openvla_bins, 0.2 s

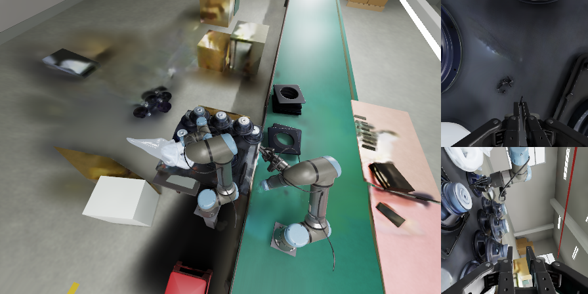R 299 13 1253, -67 -62 40, 19 -66 -72, 23. L -143 -15 1492, 0 55 84, 100 5 -3, 7. Camera 1304, 1 -55 -84

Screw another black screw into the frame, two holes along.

128 128 128 128 128 128 70 171 116 115 128 138 143 0
